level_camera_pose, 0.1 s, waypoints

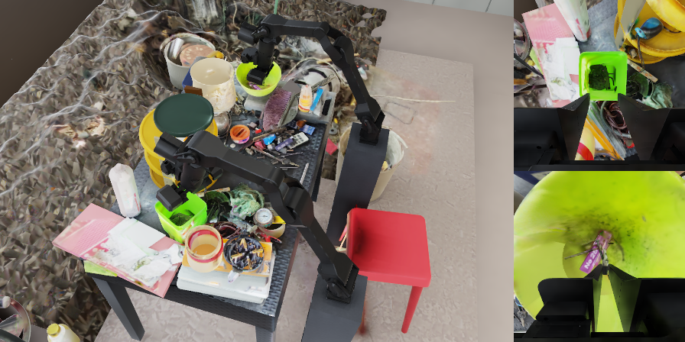R 18 1052 1291, -10 99 5, 38 -1 93, 7. L -192 967 690, -26 96 12, 67 9 74, 43. Camera 1157, 0 78 63, 100 0 0
R504763573490599505538499593007 L452742422474596512567509574043

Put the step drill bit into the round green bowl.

R504763573490599506538498593000 L452741422474596512567509574043
